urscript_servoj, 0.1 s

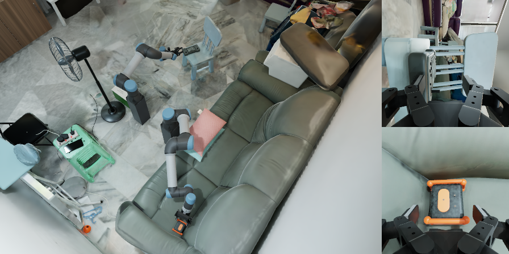R joints -315 -27 49 -143 -108 27, -634 -957 531, -57 -13 -81, -21 98 0, 85. L joints -172 -13 58 -46 121 90, 897 373 351, 92 -40 1, -1 0 100, 59. Camera -780 -1187 2771, 34 29 -89, 64 -77 0
servoj([-5.4986, -0.4771, 0.8619, -2.5041, -1.8859, 0.4761]) # right
rq_move(1) # right
servoj([-3.0103, -0.2231, 1.0079, -0.7965, 2.1069, 1.5687]) # left
rq_move(78) # left

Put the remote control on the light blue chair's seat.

rq_move(0) # right
servoj([-3.0192, -0.2051, 0.9682, -0.7721, 2.0983, 1.5688]) # left
